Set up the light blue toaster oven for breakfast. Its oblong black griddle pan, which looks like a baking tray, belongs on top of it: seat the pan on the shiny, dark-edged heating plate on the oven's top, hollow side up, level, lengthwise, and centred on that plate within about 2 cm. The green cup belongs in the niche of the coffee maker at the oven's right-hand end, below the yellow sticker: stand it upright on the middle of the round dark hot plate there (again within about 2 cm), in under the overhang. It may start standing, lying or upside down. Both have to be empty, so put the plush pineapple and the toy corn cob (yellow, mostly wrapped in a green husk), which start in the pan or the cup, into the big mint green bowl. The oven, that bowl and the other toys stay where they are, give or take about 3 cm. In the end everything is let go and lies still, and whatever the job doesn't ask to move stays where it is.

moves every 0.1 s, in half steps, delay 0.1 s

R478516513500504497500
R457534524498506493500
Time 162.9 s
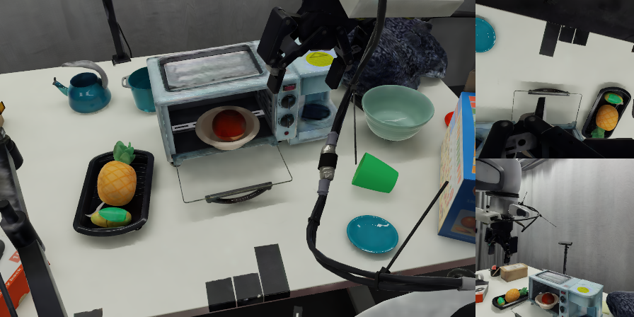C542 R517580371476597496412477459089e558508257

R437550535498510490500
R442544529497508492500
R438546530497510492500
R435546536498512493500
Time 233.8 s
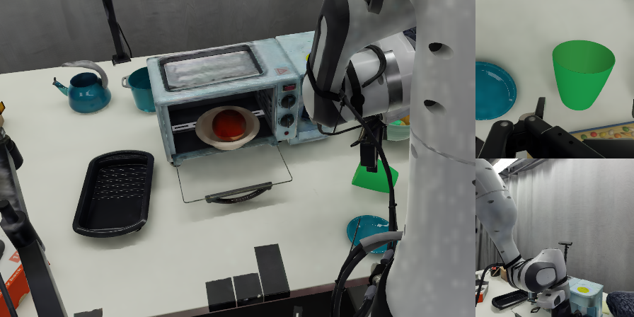C542 R567654417522597507539485591089e537512329

R497486506
R498486509
R496488507
R496490507
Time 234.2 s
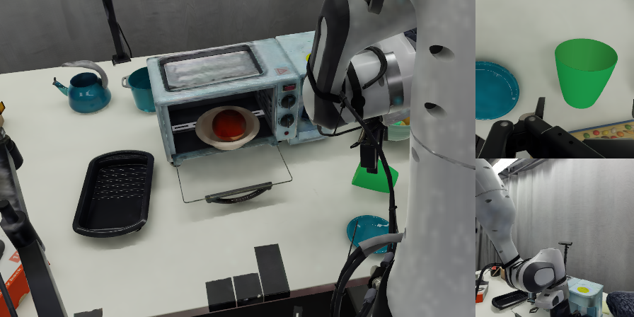C542 R567654417522597507540484590089e537511328

R497492506
R500496503
R504498501
R504500501
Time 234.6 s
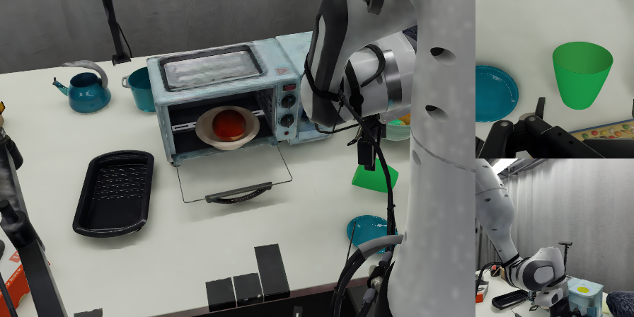C542 R566653418522597508541483590089e536511328

R503500500
hold
hold
R509530502
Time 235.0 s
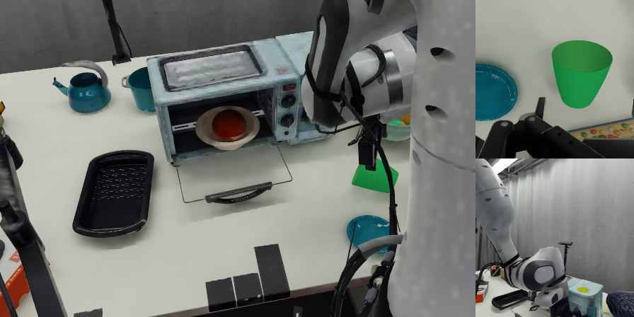C542 R566653418522597508540483590089e536511328

R514554505
R519574506
R515570508
R515570511
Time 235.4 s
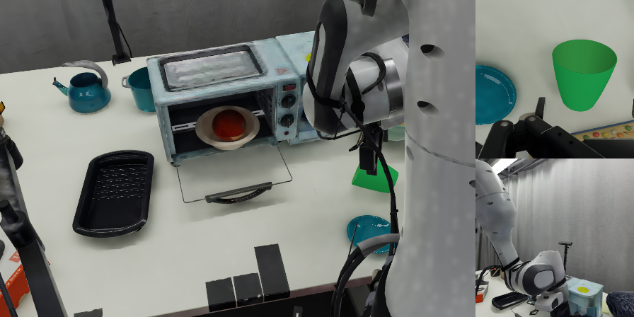C542 R568657417523597509541482589089e536513330

R512562514
R512556516
R512550519
R511546518
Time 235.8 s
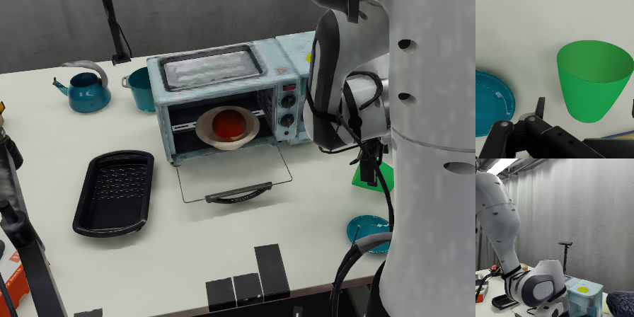C542 R569664417523597508541483589089e534516336

R508542518
R508540518
R507538517
R508538515
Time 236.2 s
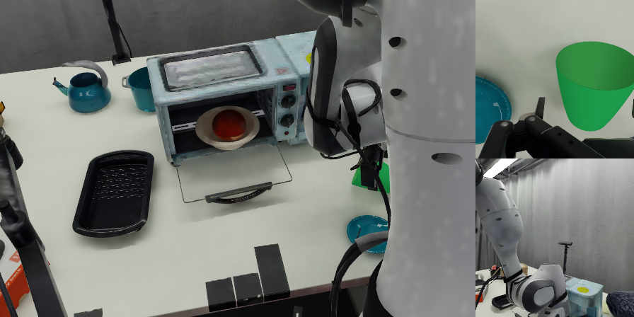C542 R570668417523597508541482589089e534519339

R508536515
R506530514
R504524514
R504522514
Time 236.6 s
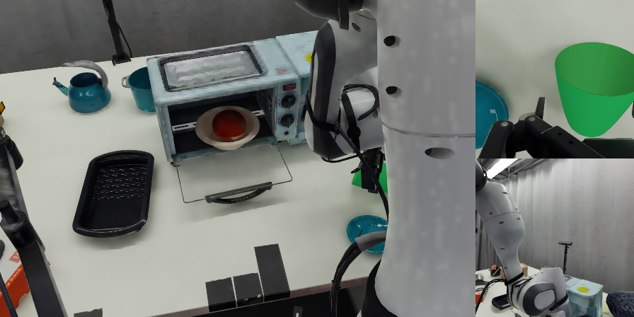C542 R571670418523597508541482589089e534520341

R502520513
R502520513
R505518510
R503514508
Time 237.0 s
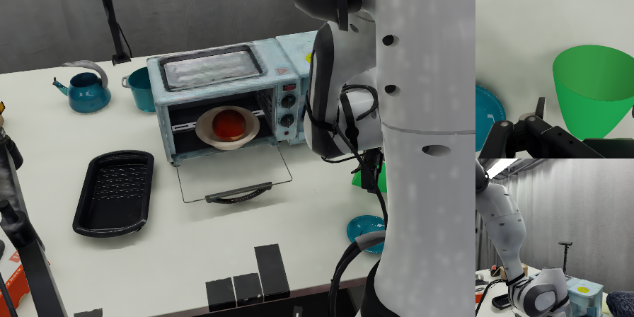C542 R571671419523597508541483590089e534521342

R502508504
hold
hold
R499494499
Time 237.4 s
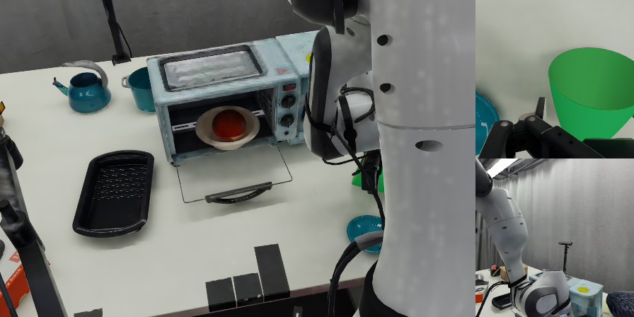C542 R571673420523597508540483590089e534523344

R500494497
R498496496
R498496496
R498496496
R498496496
R498496496
R498496496
R498496496500502500460
R498496496500502500460
R498496496500502500460
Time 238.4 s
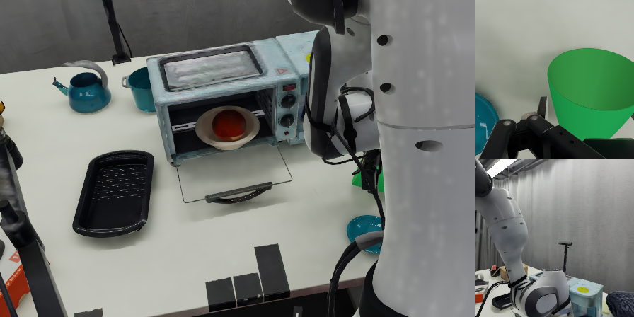C542 R571673420523597508540483590076e534523343

R498496496499502501460
R500498494499502501460
R500500494499502501460
R501500496499500499460
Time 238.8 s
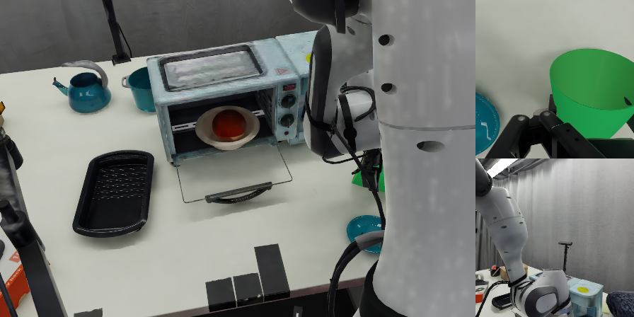C542 R571672420522597508541483590068e534522343

hold
hold
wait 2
R500456500
R500414500
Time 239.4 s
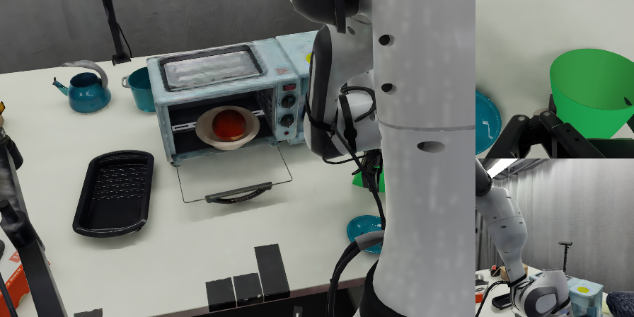C542 R571672419523597508541483590068e534521341

R497376500
R494354497
R494348492
R494350489
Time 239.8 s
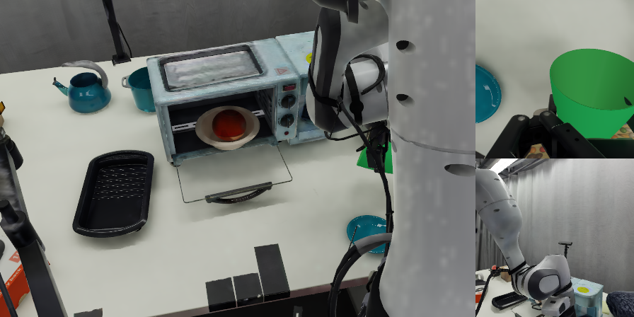C542 R572656421524597507540483590068e535514333

R494396489
R495440490
R498478493
R500496497
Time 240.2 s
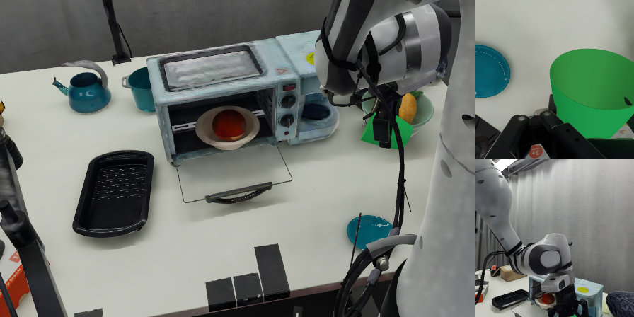C542 R571640419522597508541484590068e541507321

R501502501
R502500507
R505498510
R505498510
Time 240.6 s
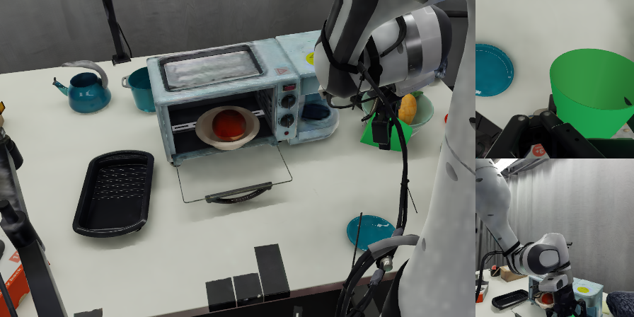C542 R570640418522597507541484590068e542506320

R505498510
R503498508
R502498510
R503500508
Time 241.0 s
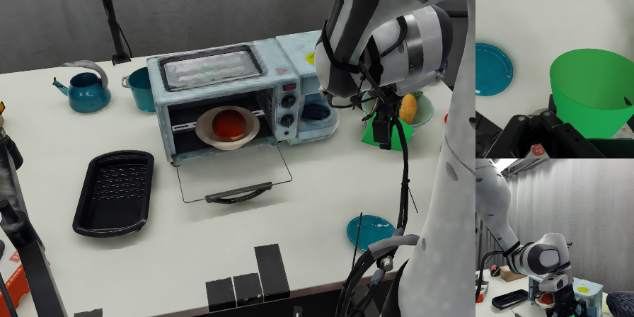C542 R571640419523597507541484590068e542506320

R502500507
R502502504
R502504504
R501504501
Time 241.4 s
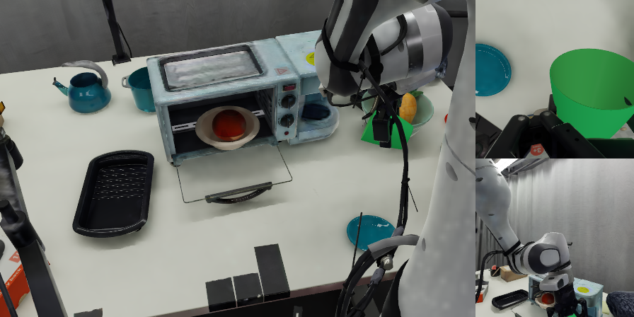C542 R571640419523597508541483590068e542507320

hold
hold
hold
hold
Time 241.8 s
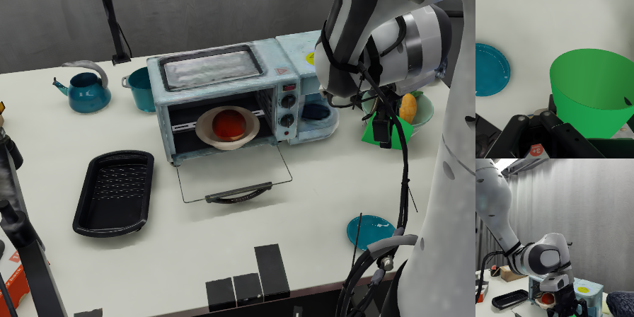C542 R571640419523597508540483590068e541507320

hold
Re500500500
R499502499499502504490e501500501
R497506495497502506490e500502503
R495510490496504510490e500502506
R494516486494504513490e500504508
R492522482491504516490e501504511
R487526478490504518490e499506513
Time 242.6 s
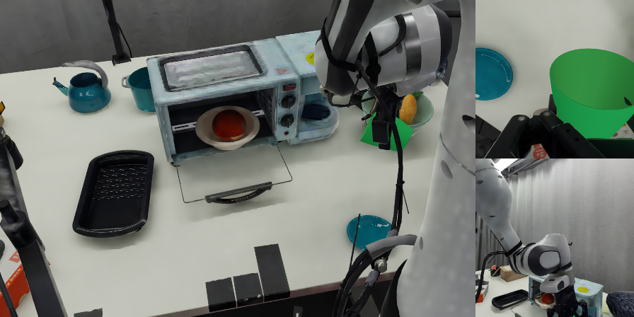C542 R571641419520598507544485589068e541507321

R482530473488504522490e501506514
R474532472487504526490e499508516
R470534470487504529490e501508517
R467536471488504532490e502508518
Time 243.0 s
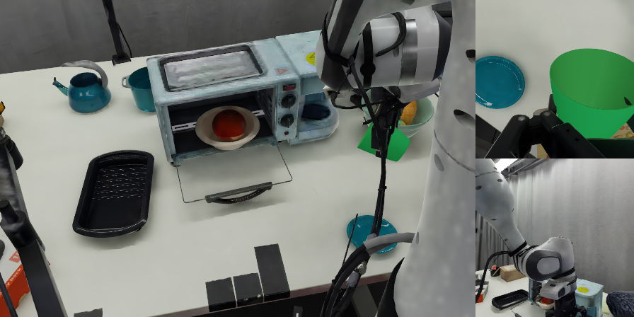C542 R569646416511599503548492587068e541508323

R460536472489504533490e504510520
R456536477491506537490e504510522
R451534480494506540490e506512524
R447534484497506543490e507514525
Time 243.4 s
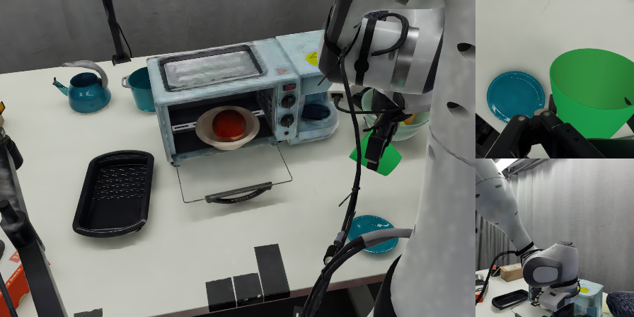C542 R563652412493600499553505585068e541510326

R441532490501506544490e507514525
R439530496502508545490e508514526
R435526503507508546490e510516528
R433522512512510546490e513516528
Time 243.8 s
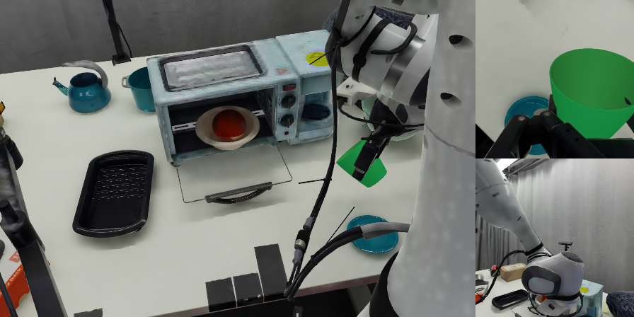C542 R556657410473596501556515582068e542511330

R433518521517510547490e514516529
R435514528521512546490e516518527
R441510536524514545490e517518529
R444504544528516544490e520518529
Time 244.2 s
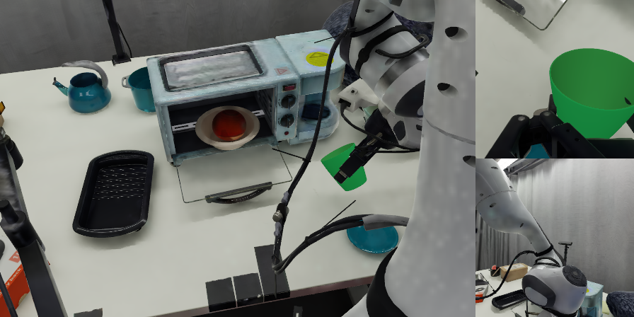C542 R548660412456589511558519579068e543513333

R450500552531518541490e521520527
R458498559535520536490e521520527
R465494563536522532490e523520526
R475492566538524529490e524520524
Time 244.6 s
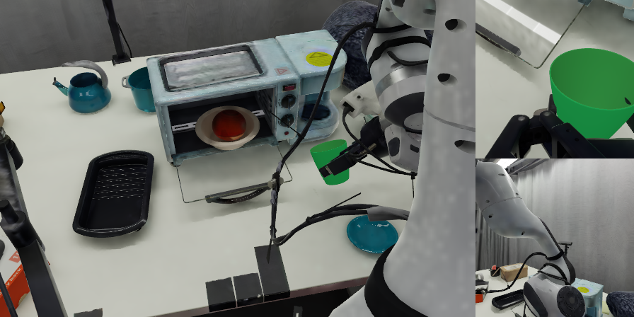C542 R541661420442575531564519575068e545516337

R484488569538526526490e525518523
R494486570539528522490e527518521
R505486569538528518490e527518521
R512486567536530514490e528518520
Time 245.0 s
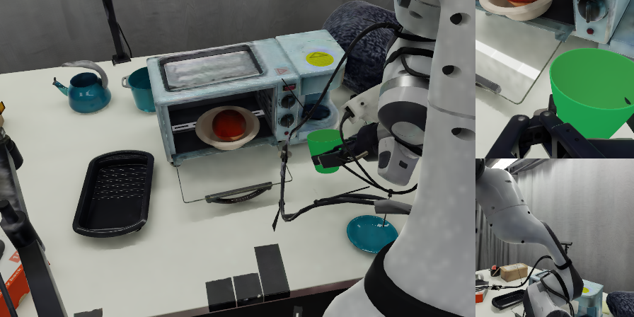C542 R539660429440563549571514569068e548519340

R519486566536530511490e526518518
R525486562533530508490e525516517
R530486556530530505490e524516516
R534488552527530503490e523514513
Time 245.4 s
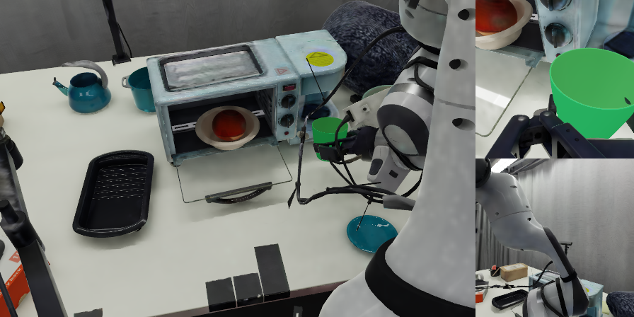C542 R543658438448550569582507557068e551521343

R534488546526528501490e523514513
R533490541524526500490e522512512
R533492535521524497490e520512510
R531492528518522498490e519510509
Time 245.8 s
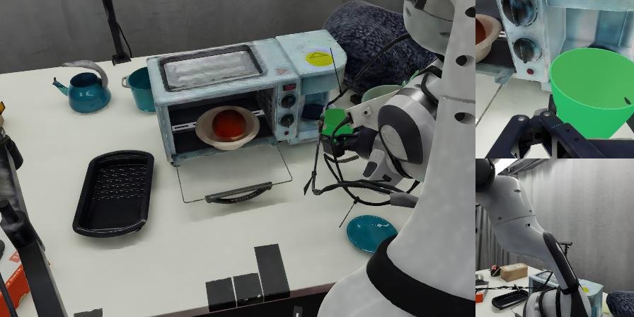C542 R548657444457543579588502547068e553523344

R527494524515518498490e516508506
R521494519513514498490e514506505
R515494516510510498490e510504504
R508494512508508500490e509504502
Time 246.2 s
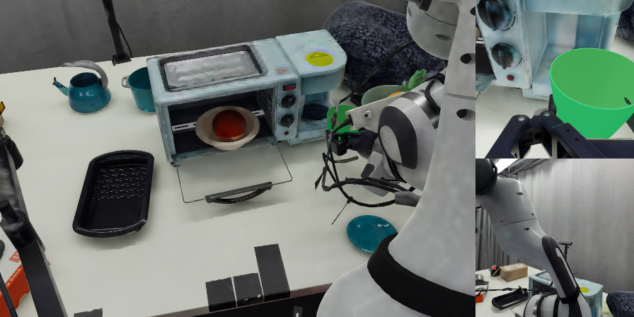C542 R552657446464539585592498540068e555524345

R503494508506506500490
R502494507506504500490
R500496506
R502496504
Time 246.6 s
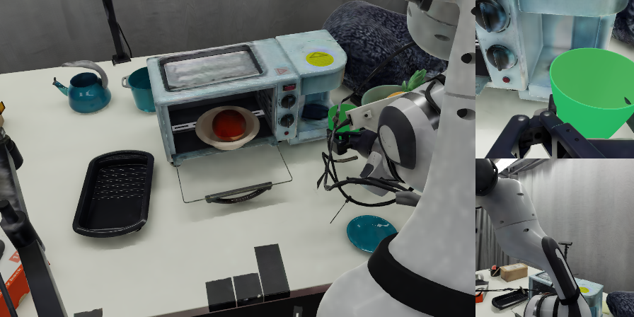C542 R552657447465538586592498538068e555524345

R502496504
hold
hold
hold
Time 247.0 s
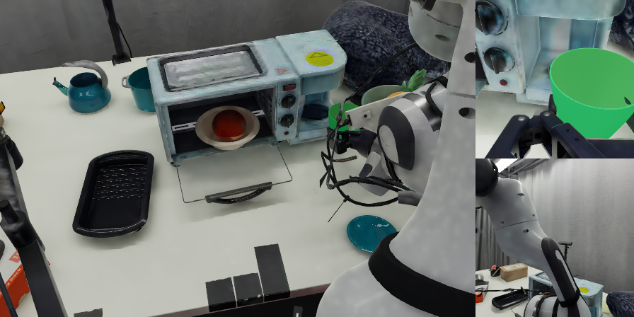C542 R553656448467537587593497537068e556524345

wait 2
R496506507
R494512519
R492518527
R491522534
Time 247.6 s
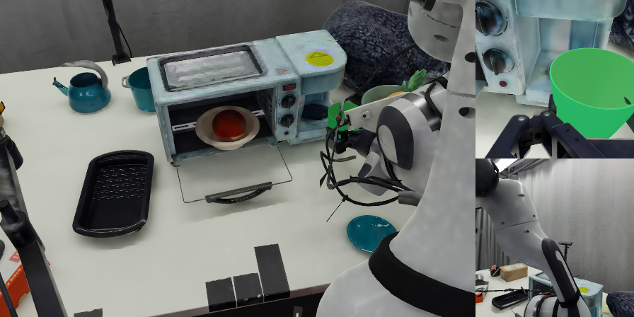C542 R552656449467536587593497537068e556525346

R489520539
R487516542
R485506543
R485496540494500497490
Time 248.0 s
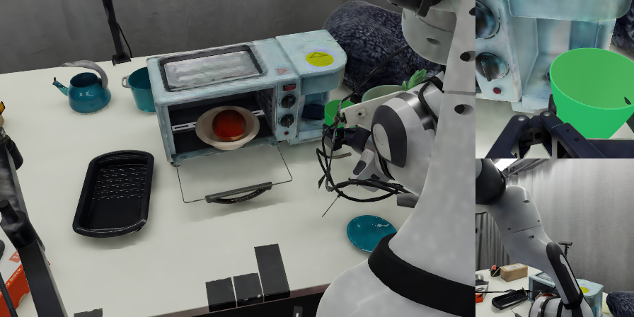C542 R551658454466535588593497537068e556527349

R482498543493500496490
R481500545493500499490
R476506557493500499490
R474514562492500500490
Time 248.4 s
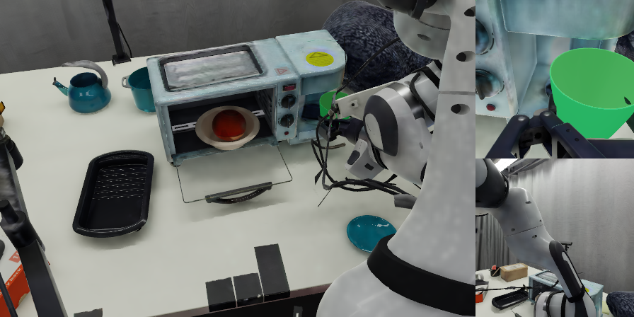C542 R548656461466534588593495537068e554529350

R480516552492502500490
R480516549492502500490
R484514545493502502490
R487512542493502502490
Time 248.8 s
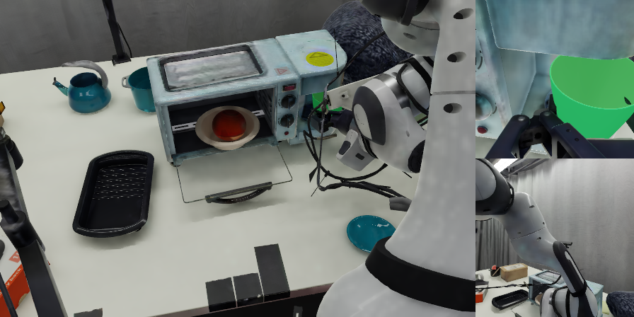C542 R545656468466535587592495538068e553532353

R488512537493502502490
R492512527492502500490
R491510525492502500490
R491510522492502500490
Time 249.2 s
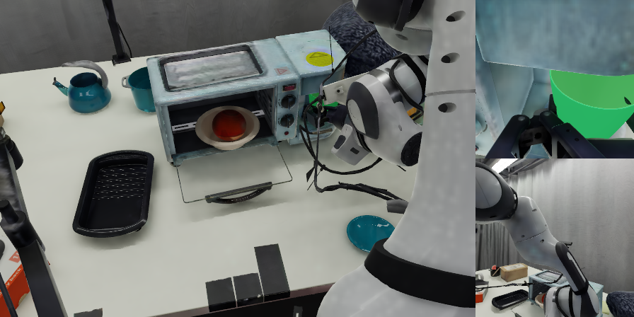C542 R544657472466535587592495538068e552534355

R491508522493502502490
R490508523493502502490
R492508517493502502490
R492510515492502500490
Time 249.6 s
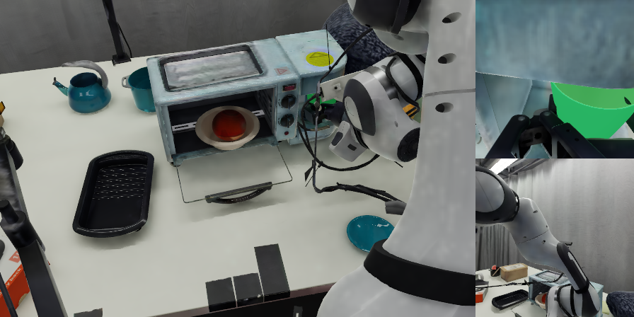C542 R543657475466534588592495538068e552536356

R494510513492502500490
R495508509492502500490
R496508507493502502490
R496506504493502502490
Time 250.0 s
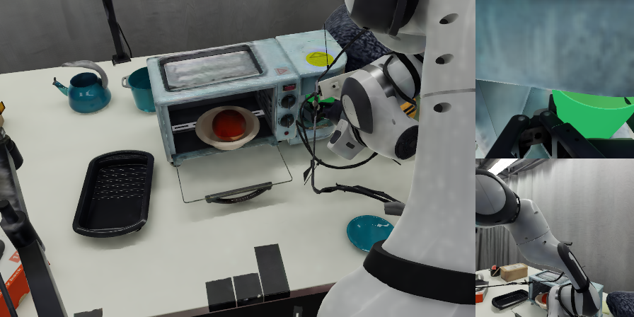C542 R543657476466535587592495538068e552536356

R497506503493502502490
R497506503493502502490
R497506503494500500490
R497504503
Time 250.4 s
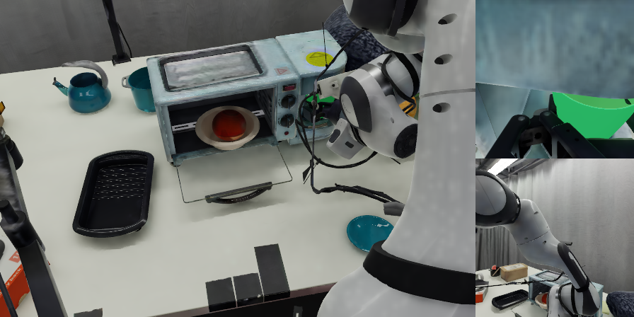C542 R542657476467536587593497537068e551537356

hold
hold
hold
hold
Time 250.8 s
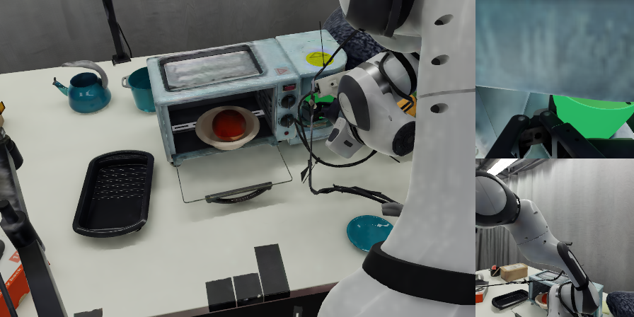C542 R542658476467537587593497537068e550537356

hold
hold
hold
R500498500500500500515
R500498500500500500515
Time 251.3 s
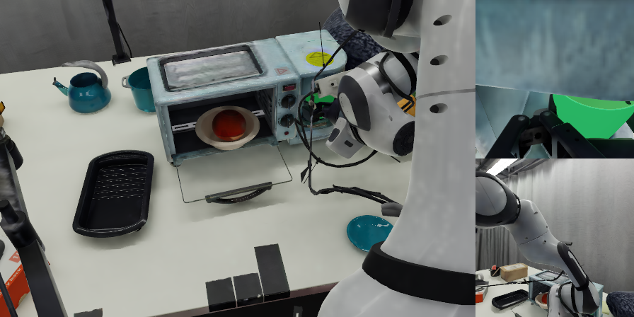C542 R542658476467537587593497537068e550537356

R500498500500500500515
R499500499500500500509
R500504494
R500504494
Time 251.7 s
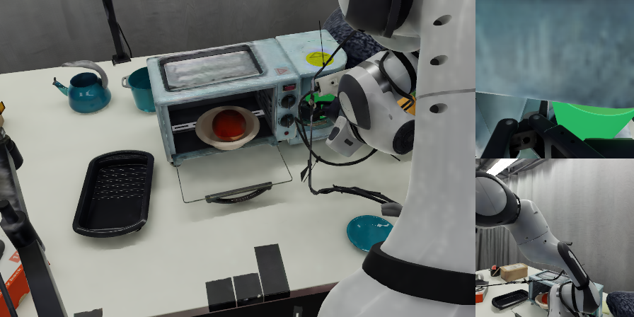C542 R542658477467537587593497537083e550537357

R500504494
R500500494
R500500497
hold
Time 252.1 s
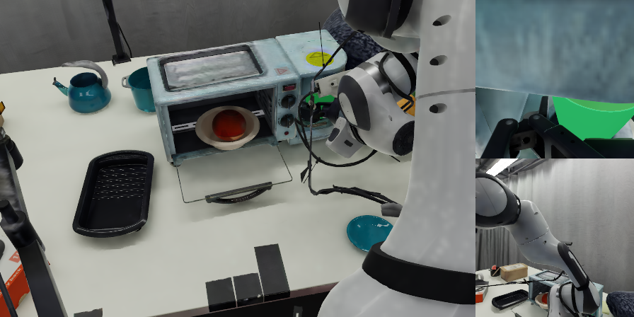C542 R542658476467537587593497537083e550537356

hold
R510488471
R520476445
R528464421
R526454426
R527442419
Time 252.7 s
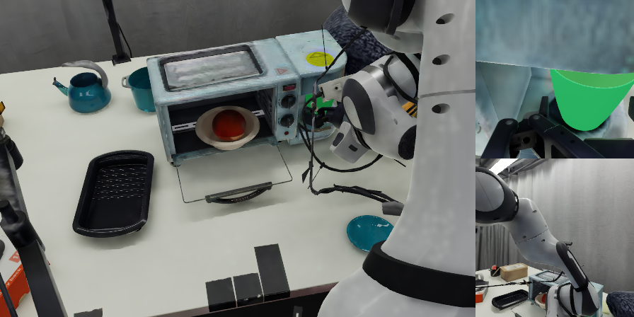C542 R545659471467540586593497537083e551534355

R527436414506498503500
R527434404506498503500
R521442420507498501500
R516424404507498501466
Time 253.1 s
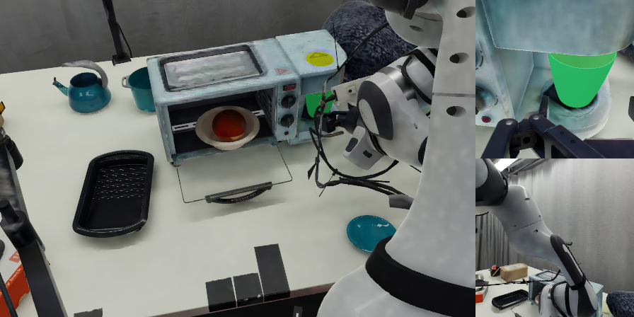C542 R550653459468540586593497536083e553526347

R510406390507498501466
R503382374507498501469
R500396401509498502478
R494384395509498502487
